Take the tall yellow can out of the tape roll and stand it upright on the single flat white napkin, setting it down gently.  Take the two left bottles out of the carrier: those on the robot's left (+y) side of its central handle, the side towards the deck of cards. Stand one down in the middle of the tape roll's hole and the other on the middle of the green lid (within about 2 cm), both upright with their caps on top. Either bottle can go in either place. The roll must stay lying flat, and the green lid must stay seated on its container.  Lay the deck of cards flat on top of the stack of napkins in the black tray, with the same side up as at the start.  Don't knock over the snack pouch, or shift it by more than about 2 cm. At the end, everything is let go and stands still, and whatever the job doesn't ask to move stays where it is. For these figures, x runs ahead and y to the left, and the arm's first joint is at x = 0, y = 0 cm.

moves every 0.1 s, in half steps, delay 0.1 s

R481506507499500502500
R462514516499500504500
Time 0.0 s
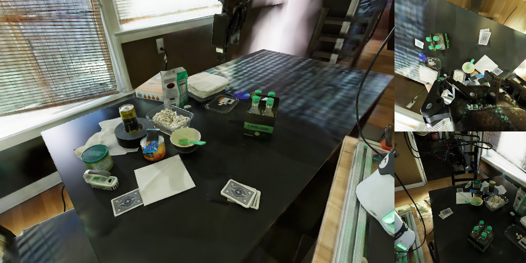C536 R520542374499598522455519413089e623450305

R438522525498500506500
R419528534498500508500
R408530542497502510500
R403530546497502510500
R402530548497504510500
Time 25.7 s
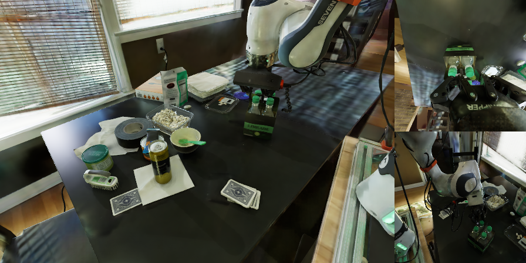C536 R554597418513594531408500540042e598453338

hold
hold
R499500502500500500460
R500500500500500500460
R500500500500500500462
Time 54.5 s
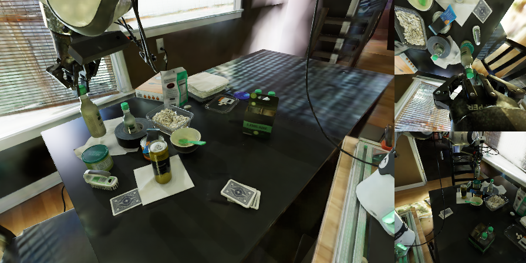C536 R418563374469594516456501410026e553479338

R431574494496486499490
R448572493496490499490
R461570492496492499490
R467564490497492497490
R472558490499492498490
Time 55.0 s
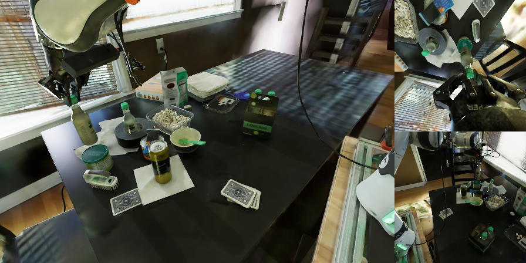C536 R410570374468594514461500408026e547488340

R474556490498492499490
R478556489498494499490
R480556490
R480554490
R478548489
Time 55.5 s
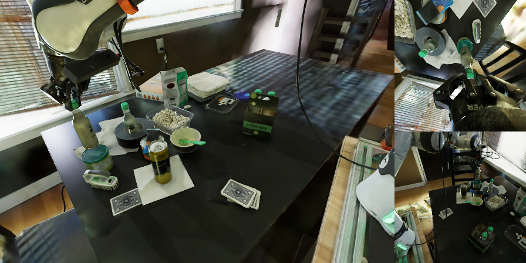C536 R410573374469594513462500408026e545491340

R478544491
R478540491
R478538491
R478538491
R479536492
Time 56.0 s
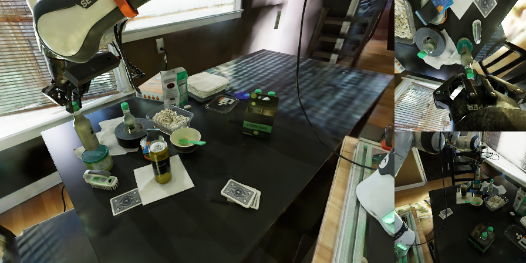C536 R409575373469594513462500407026e545492340

R483530495
R490518499
R495504503
R501494504
R503492503
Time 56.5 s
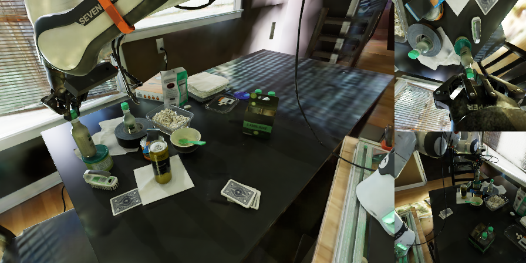C536 R407580372468594511464499407026e543497340

R506494502
R508498500
R509500498
R509500498
R509500498
R509500498
R509500498
R507500498
R507498498
R507498498
R507496498
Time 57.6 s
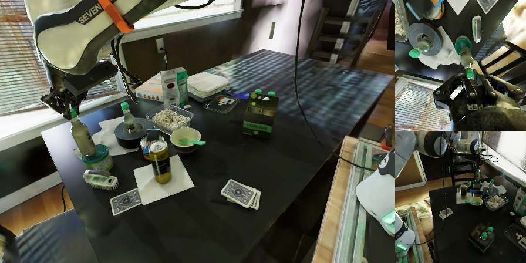C536 R406580373468594512464500407026e542496340

R504498499
hold
hold
hold
hold
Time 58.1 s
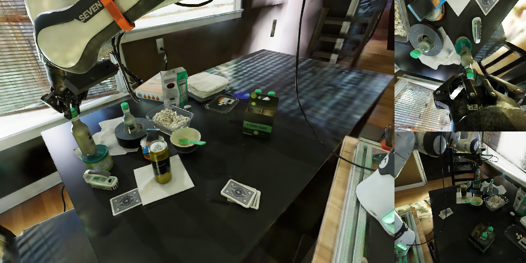C536 R407579373468594512464500407026e543495340

R500506500
R500512500
R500518500
R498520501
R496522501
R491522502
R491528502
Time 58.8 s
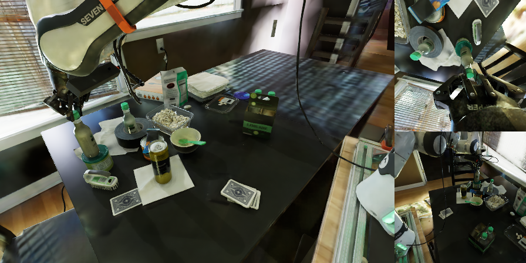C536 R408581372469594512464500407026e543495340

R491534502
R491538502
R500500500500500500490
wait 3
R500500500500500500534
R500500500500500500534
R500500500500500500534
R500504500500500500524
R509484497500500500514
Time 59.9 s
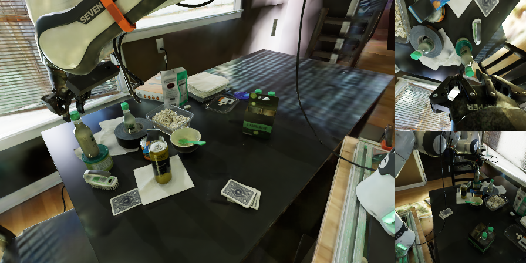C536 R408580372469594512464500407051e543495340

R516464494500500500505
R537448488499500498500
R555440483498502493500
R582460478495504488528
R597480475494506486528
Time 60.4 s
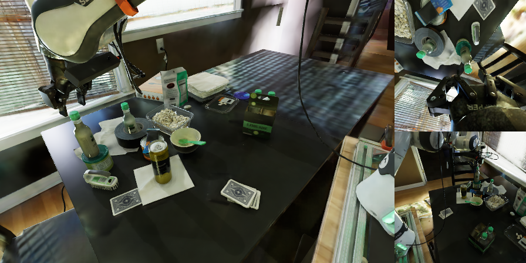C536 R412573371470595512464501407062e546489339

R607500471492506485524
R611514470492508485514
R612518468490508485505
R610520468490508485500
R608518467490508485500
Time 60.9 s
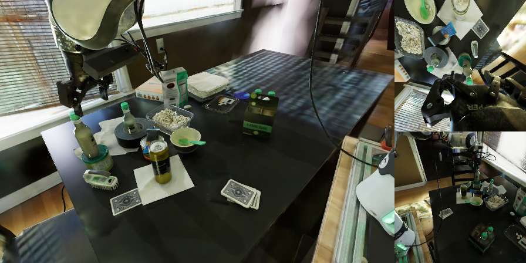C536 R429574368480597509462501407088e555477337

R604516466492508485500
R603514464492508485500
R601514463492508485500
R600512465491508487500
R598512466491508487500
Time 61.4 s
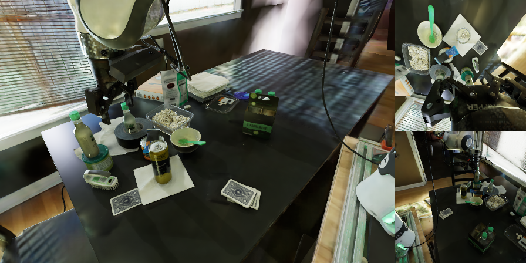C536 R448578363491599505459501409088e563469335

R598512466491508487500
R596512466491508487500
R596512466491506487500
R593512467491506487500
R591514469491506487500
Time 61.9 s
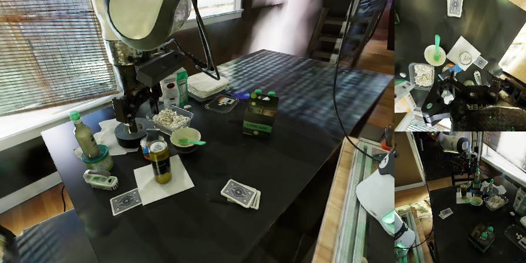C536 R466582359501600500456500410088e570463333

R589514468491506487500
R588518470493506488500
R586520471493504489500
R584524471493504489500
R581528472493504489500
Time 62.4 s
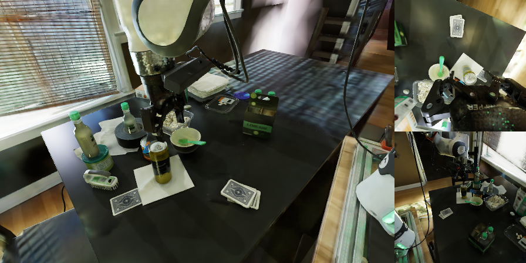C536 R484587354511599495452501412088e576459331

R577532473493504489500
R574536474492502491500
R568540474492502493500
R563544477493502494500
R558550480495500496500
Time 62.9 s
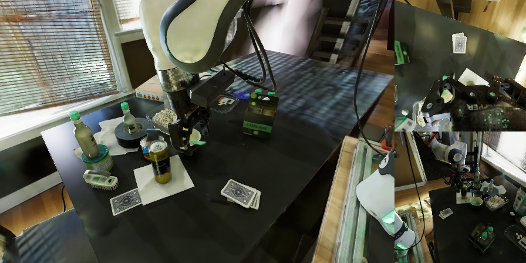C536 R502595349521597489449501414088e579457331

R554554481494500498500
R551556482494500498500
R549558483494500498500
R544564484494500498500
R540570485494500498500
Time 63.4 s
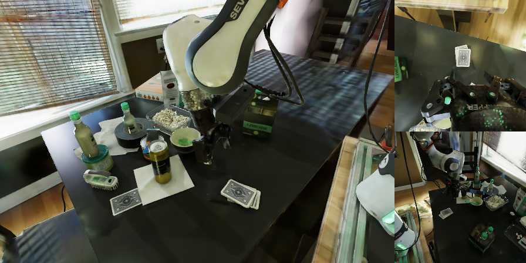C536 R517605345527595485447502415088e579457331

R534574485
R526572489496500501500
R515562492
R506554495
R496548499498500506500
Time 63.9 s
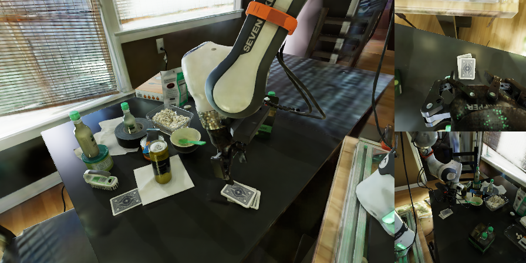C536 R528616342531593482446502416088e576459334

R491542502498498506500
R489538503498498506500
R486534504498498506500
R484532506500498506500
R482530505500498506500
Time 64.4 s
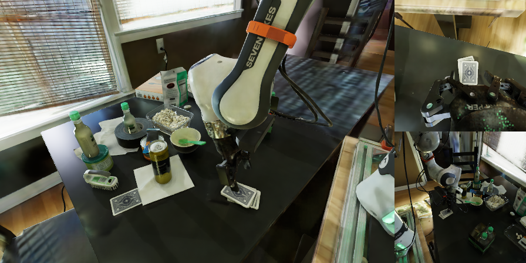C536 R531622341532593481445502416088e573462336

R482530505500496508500
R482530505500496506500
R479524506500496506500
R477520506500496506500
R475514507500496506500
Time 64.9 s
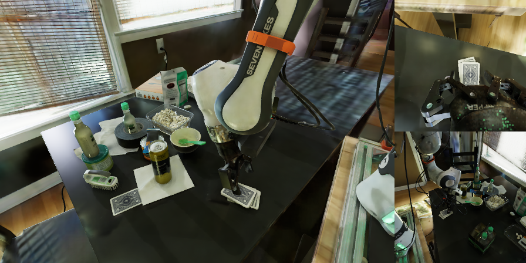C536 R532625341532593480445501417088e571463337

R474512509502496507500
R474512509502496507500
R474512509502496507500
R479510506500496506500
R484508506
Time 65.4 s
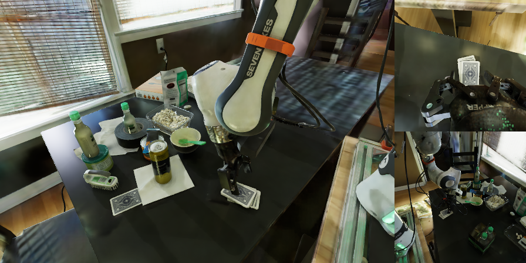C536 R531625341530594481445500416088e571463337

R489506503
R493504502
R496502501
hold
hold
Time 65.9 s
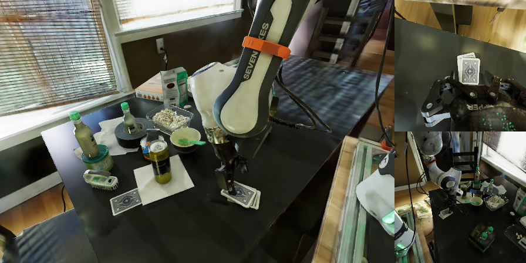C536 R529627342529594481446500416088e570464338

hold
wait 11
R502508499
R501518496
R501526496
R499532496
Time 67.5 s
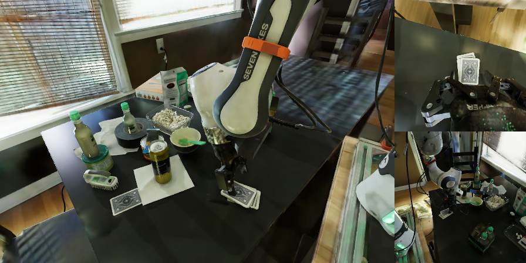C536 R529627341529594481447499415088e569465338

R499532496
R497526497
R494518498
R494512500
R491508502
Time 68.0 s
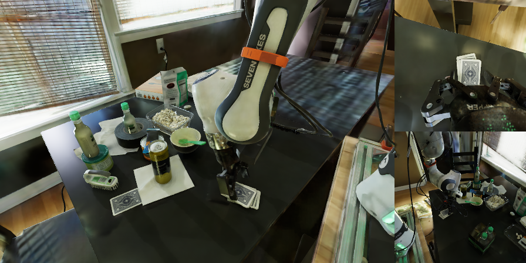C536 R530630341529594481447499415088e567467340

R491506502
R493506502
R496506501
R498504499
R498508499
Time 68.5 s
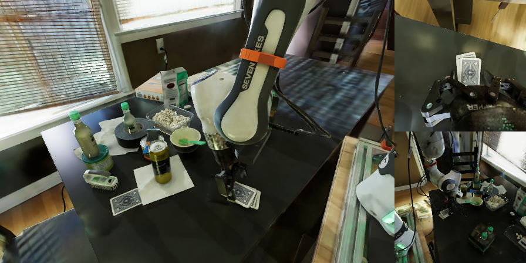C536 R529631341529594481446499416088e566467340

R500512500
R501518502
R501518502
R503514505
R501508504
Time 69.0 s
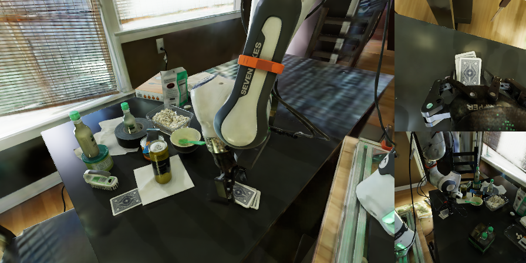C536 R529634340529594481446499416088e565469341

R501502504
R501498504
R501498504501500498460
R503498505501500498460
R503498503501500498460
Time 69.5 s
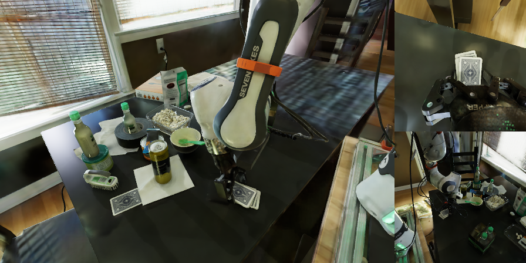C536 R529635341529594481446499416079e564470341

R504498501501500498460
R504498499501498498460
R504496499500498500460
R504498499
R504498499
R504498499
R504498499
R504498499
R504498499
R504498499
R504498499
R504498499
R504498499
R504498499
R504498499
R504498499
hold
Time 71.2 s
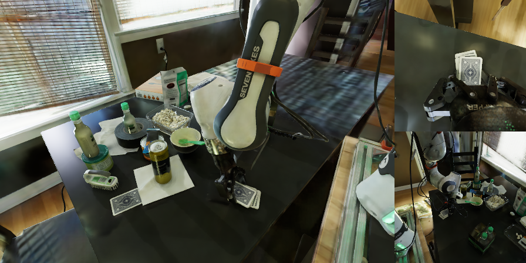C536 R529635341529594481447500415074e564470341

hold
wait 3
R498498501
R498474501
R498452501
R497424503
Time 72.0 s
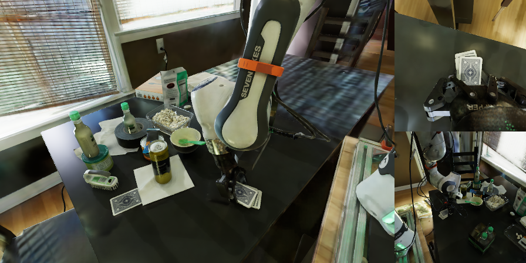C536 R530634341529594482447500415074e565469340

R498402501498502499490
R499390504498506499490
R499386504498510499490
R499388510496514499490
R499392516496518501490
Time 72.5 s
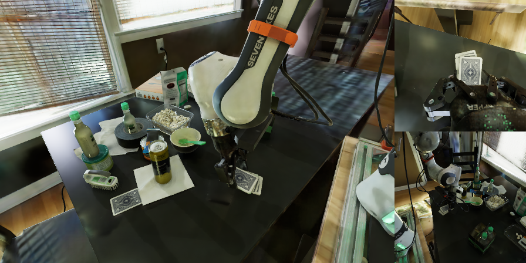C536 R529619343529594483446502416074e575460335

R496398526496524501490
R496404534494530500490
R495414546494536500490
R489420557496540501490
R484428566496546501490
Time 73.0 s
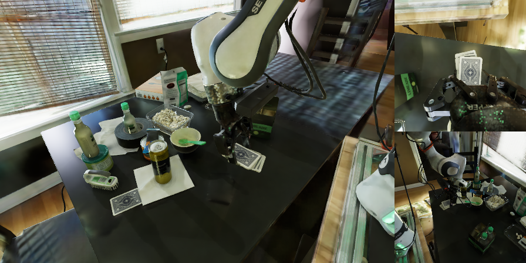C536 R529603351526594479435501424074e587454330

R480432567496548501490
R478436568494550498490
R477438570494552498490
R475440572494554498490
R473442576494554498490
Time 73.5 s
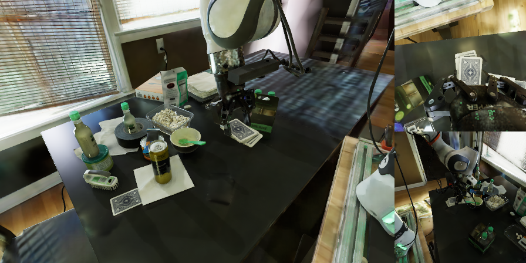C536 R528592365519595473417501444074e593452331

R475446578494554500490
R474450580494556500490
R474458582494556500490
R471464585494558498490
R470472587494558498490
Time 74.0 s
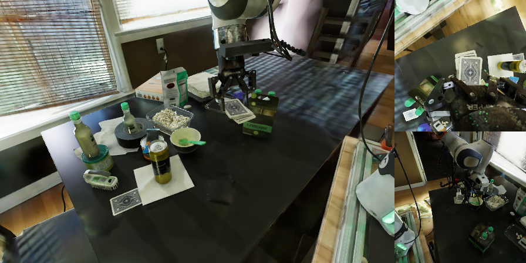C536 R527583381509595470404500472074e595452334

R467480590492558498490
R466488592492558500490
R465494596492558500490
R467500599490560499490
R467504599490560499490
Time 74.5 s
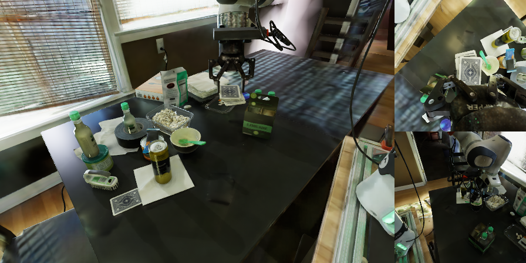C536 R526579398498595469400499505074e594454338

R466508600490560499490
R465510602492558500490
R463512602492558500490
R463512604493558502490
R462514608493560502490
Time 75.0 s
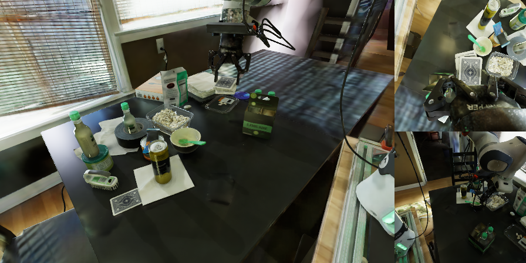C536 R524578415487595471407499538074e590457346

R463516610495560503490
R464518614495560503490
R464520614495560503490
R464520614495560503490
R463520616497560503490
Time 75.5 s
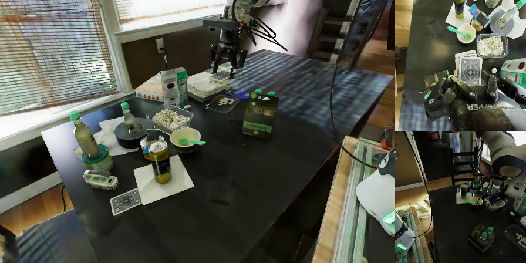C536 R522579432478594476425500566074e587462353

R463520616497560503490
R463520616497560503490
R463520616495560503490
R465522617495560503490
R465522619497560503490
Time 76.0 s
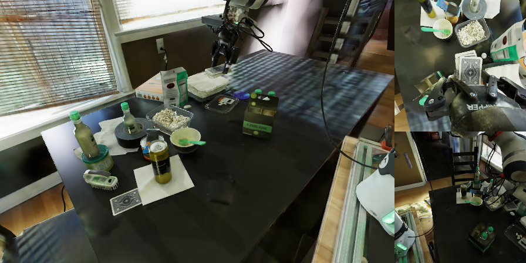C536 R520580450471595485452499588074e584467360

R467524619497560503490
R467524619496560505490
R467524619496560505490
R467524619496560505490
R467526619496560505490
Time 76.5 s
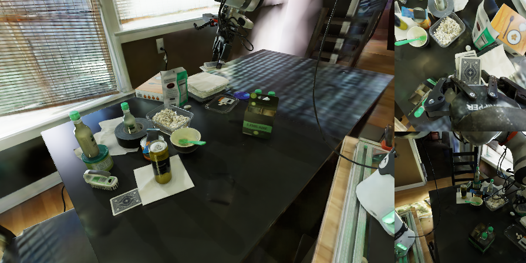C536 R518580469468595496484499599074e580475366

R467528619496560505490
R467530619498560506490
R469536620498558506490
R469540620498558506490
R467550618498556506490
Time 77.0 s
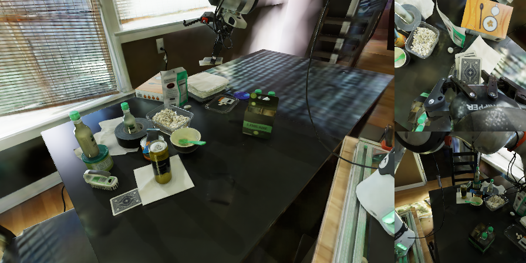C536 R517581486469595507518498598074e576485373

R468560616498556506490
R469576605498550506490
R470590595498544508490
R473602576500534508490
R477602556500524508490
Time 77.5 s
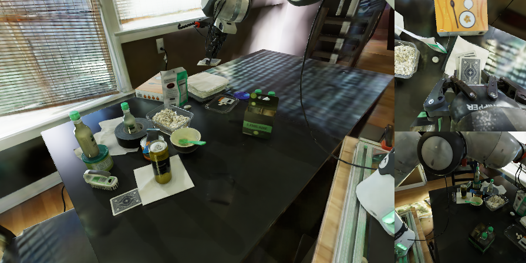C536 R515589502473595516545498589074e572500381

R479590542500518508490
R480576532500514508490
R482564524499510510490
R485554521499508510490
R487550517497508510490
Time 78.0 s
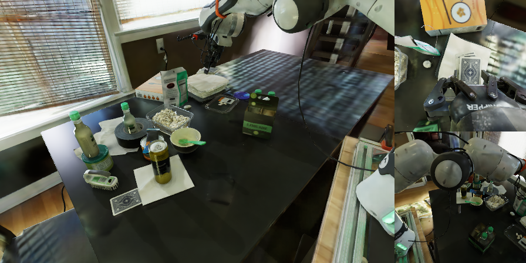C536 R514601506475595518550497586074e571512385

R487544515497508510490
R488542513497508510490
R488544511497508510490
R488544511497508510490
R488542511499508510490
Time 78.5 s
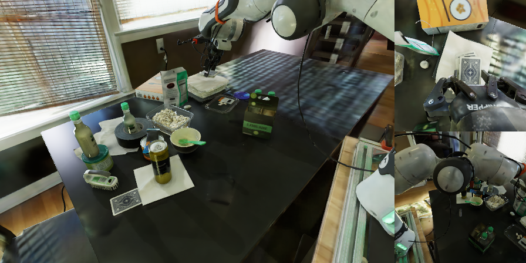C536 R514605507475595518551497586074e571516385

R488536511498508512490
R486532511497508512490
R487526509497508512490
R487524509497506512490
R488524507497506512490
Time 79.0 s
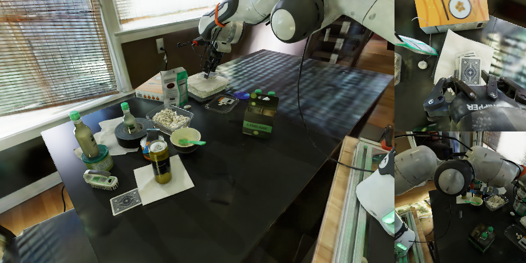C536 R514607507475595519551496586074e571518386

R488524507497506512490
R489522507497506510490
R491514508498504506490
R491502508
R491494503
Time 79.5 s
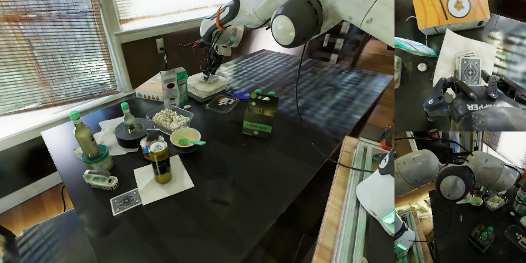C536 R514611508472594518553500585074e572521387

R494492500
R497494497
R501498496
R504502495
R504502493
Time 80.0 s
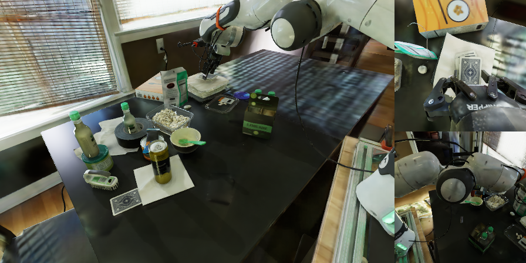C536 R512610509471594519554500584074e573523387

R504502493
R504502495
R504502495
R503500497
R504500499
R504500499
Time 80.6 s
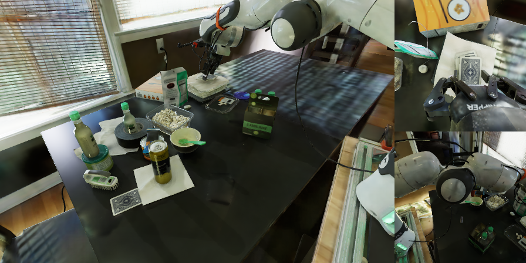C536 R512610508471594518553500585074e573523387

R504500499
R504500499
R504500499
R504500499
R504504499
R502510499
R502514499
R500518500
R499522502
R497524503
R500500500500500500490
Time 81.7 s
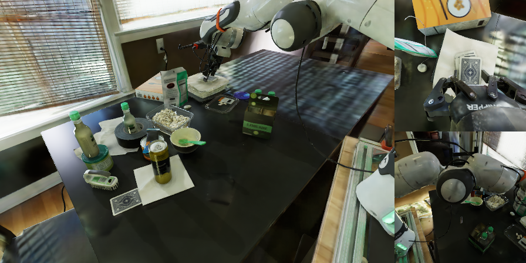C536 R513612508472594517554501584074e573523387

R500500500
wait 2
R500500500500500500515
R500500500500500500515
R500500500500500500515
R500500500500500500508
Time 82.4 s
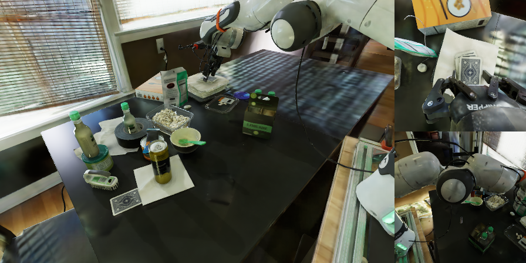C536 R513612508472594517554501584085e573523387

R501482496
R504464493
R506440487
R508422481
R510412474
